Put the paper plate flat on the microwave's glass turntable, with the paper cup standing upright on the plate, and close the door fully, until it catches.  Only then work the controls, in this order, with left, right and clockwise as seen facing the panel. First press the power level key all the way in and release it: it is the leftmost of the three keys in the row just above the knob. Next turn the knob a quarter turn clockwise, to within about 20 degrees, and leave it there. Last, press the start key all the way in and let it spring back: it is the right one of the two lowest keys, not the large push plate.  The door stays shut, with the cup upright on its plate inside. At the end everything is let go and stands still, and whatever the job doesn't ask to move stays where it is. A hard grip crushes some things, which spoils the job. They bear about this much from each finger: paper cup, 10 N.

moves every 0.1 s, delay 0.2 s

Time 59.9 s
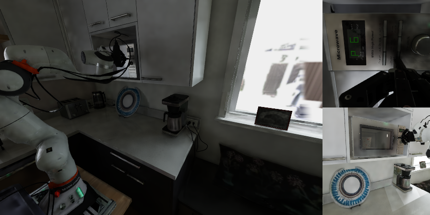C521 R432490510550500586499600501000e356514362

R501501507
R501501507
R501501507
R501501507
R501501507
R501501507
R501501507
R501501507
R501501507
R498501502
R496501498
R492502489
R488503480
R491508477499499500519
R495514475499500500519
R501521476499500500535e480504491
R504525478499499499526
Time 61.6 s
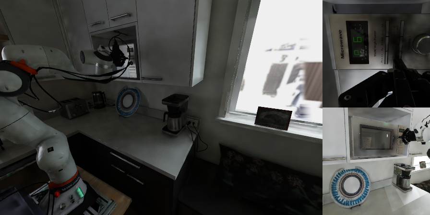C521 R432490508550500587499600501011e356514361

R507526481499500500535
R507525483499500500526
R502519487500500501517
R499514492500500501511
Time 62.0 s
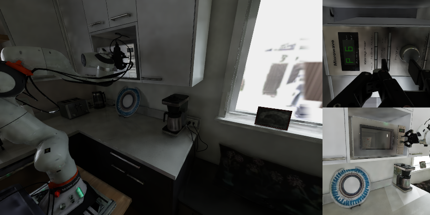C521 R436495504550500587500600500047e353515361

R499510496
R497508497
R497507499
R498507501
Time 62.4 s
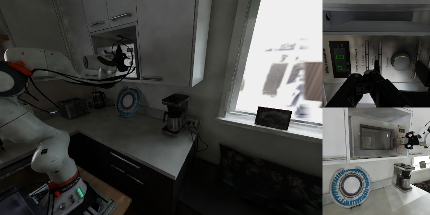C521 R438497504550500587500600500059e352515364

R499506503
R498506503
R498505504
R499503504
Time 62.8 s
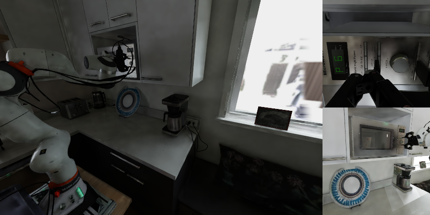C521 R439498505550501586499600500059e352515365

R498502503
R497501502
R496500501
R496500500
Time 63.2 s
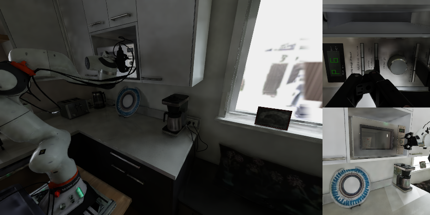C521 R439499506551501586499600500059e352515366

R496500500
R496501500
R497501500
R498502500
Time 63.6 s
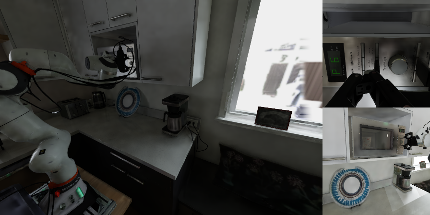C521 R439498506550500587499600500059e352515366

R498503499
R499503499
R499503498
R500503498
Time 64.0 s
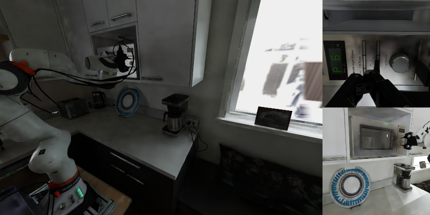C521 R438498506549500587500600500059e352515366

R500502498
R500501498
hold
R499499498
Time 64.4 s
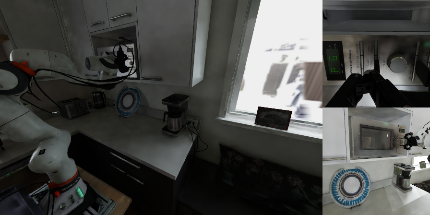C521 R438499506549500587499600500059e352515366

R499499499
R499499499
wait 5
R500500500500500500460
R500500500500500500460
R500500500500500500460
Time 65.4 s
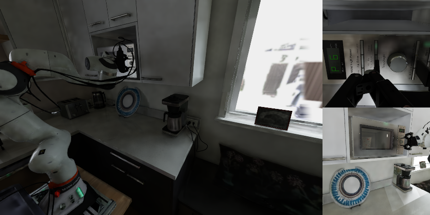C521 R438499506549500587500600500057e352515366

R500500500500500500460
R500500500500500500463
R500500500500500500473
R500500500500500500473
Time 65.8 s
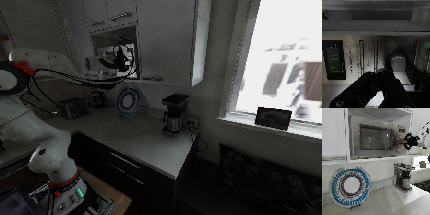C521 R438499506549500587500600500028e352515366

R500500500500500500473
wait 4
R500500500507500512490
R500500500514500525490
R500500500524500543490
R500500500531500555490
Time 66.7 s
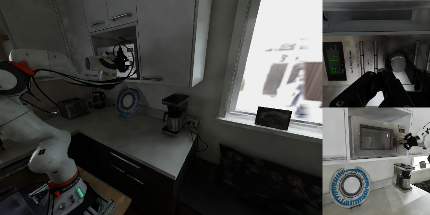C521 R438499506549500587495600503028e352515366

R500500500535500563490
R500501500536500566490
R500501500535500565490
R499502501534499564490
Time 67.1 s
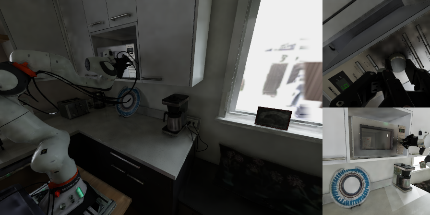C521 R438498506550499587440572536028e352515364

R499502501528499553490
R498503501523499544490
R498503501514499528490
R498503501507499516490
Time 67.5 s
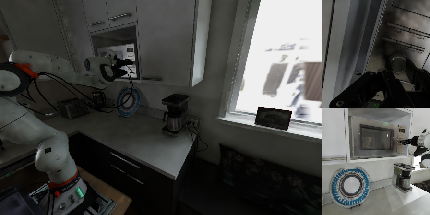C521 R439498505550499586416521549028e353514362

R497503502503499509490
R497503502501499505490
R497503502500499504490
R497503502499499503490
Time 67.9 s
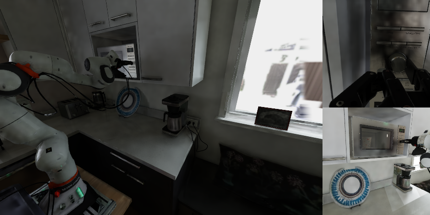C521 R439498505550499586414502550028e353514362

R497503502
R497503502
R497503502
R497503502
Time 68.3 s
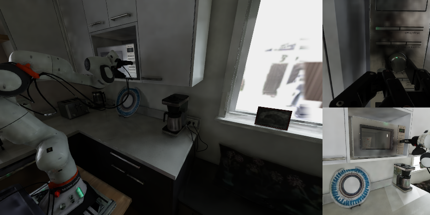C521 R439498505550499587413500550028e354514361

R497503502
R497503502
R497503502
R497503502499500501517
R497503502499500501517
R497503502499500501517
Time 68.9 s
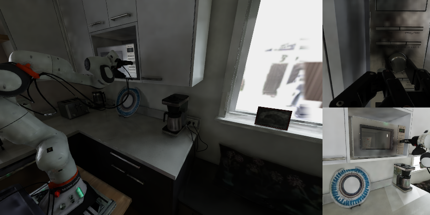C521 R439498505550499587413500550028e354514361

R498502502499500500510
R498501501
hold
hold
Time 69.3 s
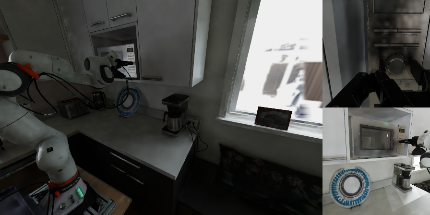C521 R438499506550500587413499550045e354514361

hold
hold
R502500499
R502500499
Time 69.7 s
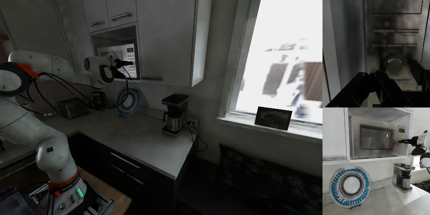C521 R438499506550500587413500550045e354514361

R502499499
R499499495
R496499491
R494502485
R493506480
R497514482
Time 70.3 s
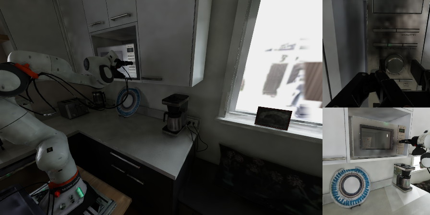C521 R437499505550500587413500550045e353515360

R500520486
R503524490
R505525493
R507523495502498499483
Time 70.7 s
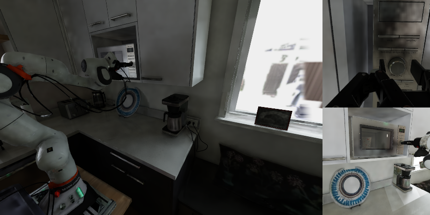C521 R437503501552501586414500552045e350515357

R508520497502498499483
R508512503502498498472
R509506509502498498481
R508501514502498498475
